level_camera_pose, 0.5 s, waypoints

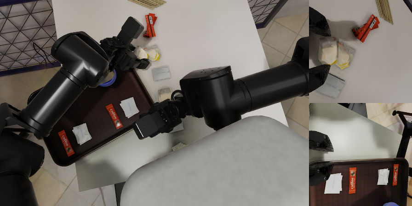R -33 775 70, -46 88 -15, -48 -10 87, 23. L -52 826 346, 39 84 38, 70 0 -72, 59. Camera 875, 0 98 19, 100 0 0
R492694267454588485452490587023 L487707336539584538570500428059

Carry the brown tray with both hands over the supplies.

R492694268454588485452490587024 L493706339530591527567500426048
